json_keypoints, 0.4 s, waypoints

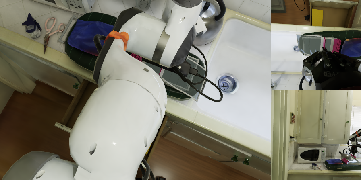R 522 -142 200, -1 2 -100, 25 97 2, 3. Camera 171 -82 997, 28 3 -96, 12 -99 0
{"arm": {"points": [523.5, -144.1, 319.6, 519.0, -153.0, 199.5, 525.0, -130.4, 199.8]}}

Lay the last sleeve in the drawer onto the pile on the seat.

{"arm": {"points": [547.6, -103.1, 279.7, 545.3, -113.1, 159.7, 549.9, -93.6, 159.6]}}
